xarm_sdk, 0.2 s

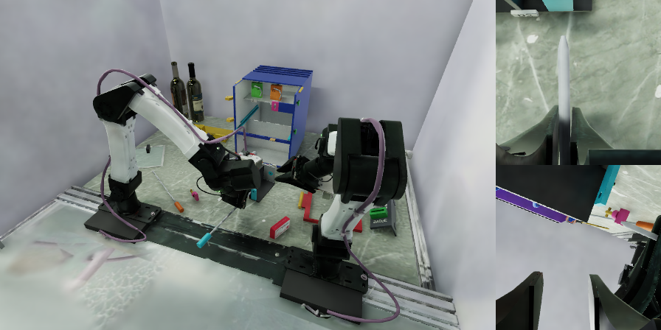R 210 -130 120, 20 66 -73, -94 -8 -34, 26. L 126 -32 47, 68 -16 -72, -23 -97 0, 5. Camera -447 -266 627, 77 29 -58, 35 -94 0
right.set_servo_cartesian([210.3, -130.2, 120.2, -155.2, 36.8, -69.5])
right.set_gripper_position(259)
left.set_servo_cartesian([126.3, -32.4, 46.9, 179.9, -44.0, -13.4])
left.set_gripper_position(53)

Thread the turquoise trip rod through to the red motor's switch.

right.set_servo_cartesian([205.8, -135.2, 100.3, -169.8, 39.5, -80.5])
right.set_gripper_position(253)
left.set_servo_cartesian([133.3, -28.8, 40.4, 182.3, -44.7, -14.1])
left.set_gripper_position(0)
